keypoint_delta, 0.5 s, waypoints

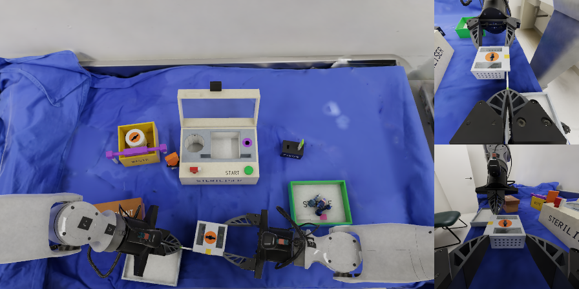R 23 779 74, -95 28 15, 16 0 99, 60. L -93 784 56, 70 71 -11, -15 -1 -99, 3. Camera 825, 0 93 37, 100 0 0

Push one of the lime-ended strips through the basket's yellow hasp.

R500500500506500541493500460 L506500498501500505500500496
